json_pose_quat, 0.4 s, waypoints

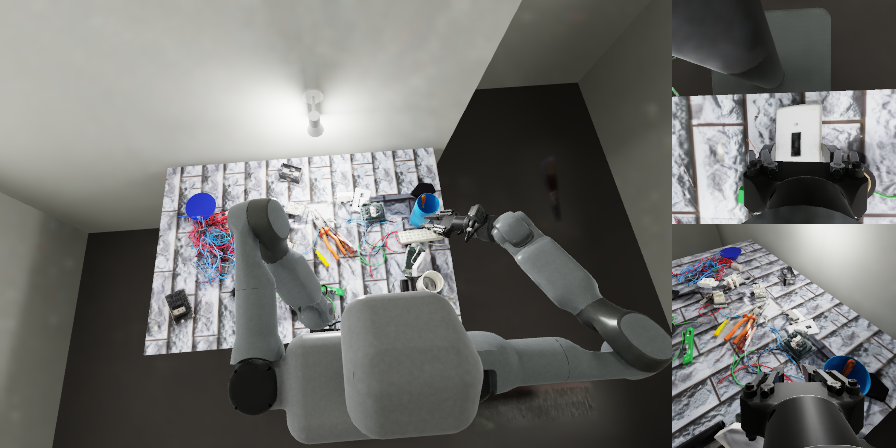R 439 -274 230, 38 56 -74, 83 -55 0, 29. L 168 107 27, 0 0 -100, 1 100 0, 67. Camera 53 41 1354, 33 -1 -94, -7 -100 -1
{"right": {"position": [0.439, -0.274, 0.230], "rotation": [0.171, -0.821, -0.440, -0.321], "gripper": 0.029}, "left": {"position": [0.168, 0.107, 0.027], "rotation": [0.001, 0.005, 1.000, 0.000], "gripper": 0.067}}

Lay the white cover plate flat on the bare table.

{"right": {"gripper": 0.030}, "left": {"position": [0.169, 0.107, 0.014], "rotation": [0.000, 0.001, 1.000, -0.001], "gripper": 0.082}}
